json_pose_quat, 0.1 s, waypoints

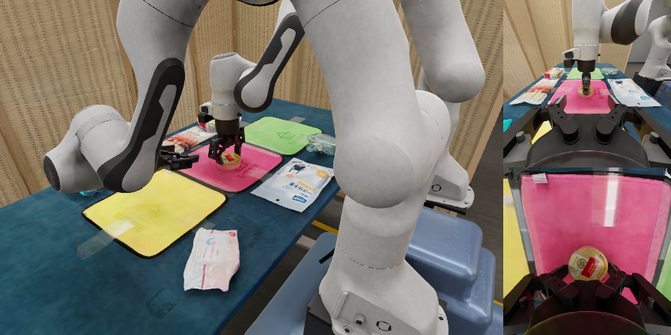R 518 6 21, 0 -1 -100, 0 -100 1, 85. L 514 193 128, 0 -96 -28, -100 0 0, 85. Camera -68 691 520, 51 -70 -50, -81 -59 0
{"right": {"position": [0.518, 0.006, 0.021], "rotation": [0.003, 1.000, 0.001, -0.001], "gripper": 0.085}, "left": {"position": [0.514, 0.193, 0.128], "rotation": [0.427, 0.566, -0.564, 0.424], "gripper": 0.085}}

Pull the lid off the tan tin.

{"right": {"position": [0.515, 0.006, 0.024], "rotation": [0.000, 1.000, -0.004, 0.000]}, "left": {"position": [0.515, 0.193, 0.128], "rotation": [0.423, 0.566, -0.566, 0.424]}}
